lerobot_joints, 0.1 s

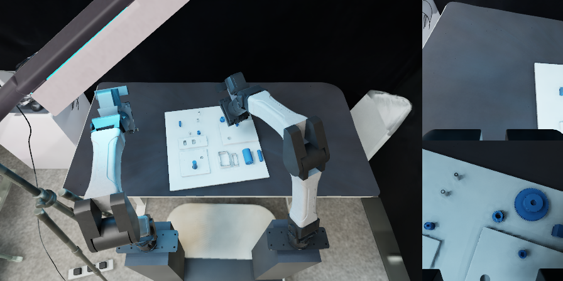R joints 25 114 94 -40 -1 -1, 416 -54 106, 45 22 -87, 44 -90 -1, 29. L joints 12 73 65 -36 0 0, 329 317 197, 70 15 -70, 21 -98 0, 0. Camera -194 41 917, 55 -1 -84, -2 -100 0
{"right_j1.pos": 24.8, "right_j2.pos": 113.5, "right_j3.pos": 93.6, "right_j4.pos": -40.1, "right_j5.pos": -1.0, "right_j6.pos": -0.5, "right_grip.pos": 39, "left_j1.pos": 11.8, "left_j2.pos": 73.0, "left_j3.pos": 64.6, "left_j4.pos": -36.2, "left_j5.pos": 0.1, "left_j6.pos": -0.5, "left_grip.pos": 0}

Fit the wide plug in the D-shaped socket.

{"right_j1.pos": 20.7, "right_j2.pos": 115.6, "right_j3.pos": 97.2, "right_j4.pos": -39.8, "right_j5.pos": -0.2, "right_j6.pos": -0.4, "right_grip.pos": 39, "left_j1.pos": 11.8, "left_j2.pos": 73.0, "left_j3.pos": 64.6, "left_j4.pos": -36.2, "left_j5.pos": 0.1, "left_j6.pos": -0.5, "left_grip.pos": 0}
